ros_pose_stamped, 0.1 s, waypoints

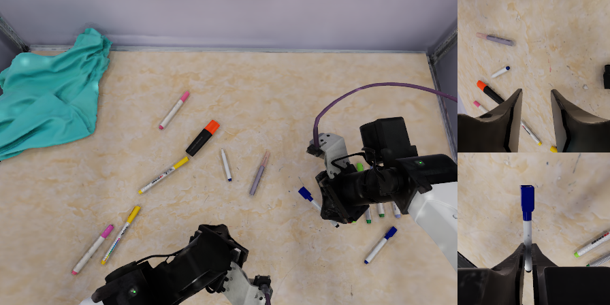R 290 -209 93, 10 45 -89, 62 -72 -30, 8. L 232 0 104, 36 -55 -75, -80 23 -55, 31. Camera 163 -17 747, 36 1 -93, 1 -100 -1
right_pose: {position: {x: 0.2899, y: -0.2087, z: 0.0929}, orientation: {x: -0.920, y: -0.311, z: -0.121, w: 0.205}}
right_gripper: {position: 0.0084}
left_pose: {position: {x: 0.2318, y: -0.0001, z: 0.1043}, orientation: {x: -0.513, y: 0.783, z: -0.351, w: 0.000}}
left_gripper: {position: 0.0313}

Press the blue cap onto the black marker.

right_pose: {position: {x: 0.3104, y: -0.2785, z: 0.0929}, orientation: {x: -0.952, y: -0.211, z: -0.173, w: 0.139}}
right_gripper: {position: 0.0000}
left_pose: {position: {x: 0.2018, y: 0.0097, z: 0.0943}, orientation: {x: -0.597, y: 0.760, z: -0.251, w: -0.059}}
left_gripper: {position: 0.0316}
